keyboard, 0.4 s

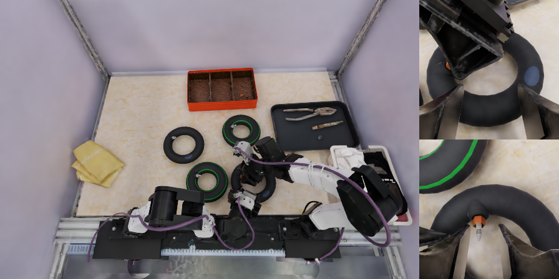R 101 935 350, -64 74 19, 46 18 87, 34. L 113 925 283, 48 10 87, 88 -1 -48, 65. Camera 979, -3 88 48, 100 4 0

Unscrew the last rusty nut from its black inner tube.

R> d4 f5 w1 k31 e33 j8
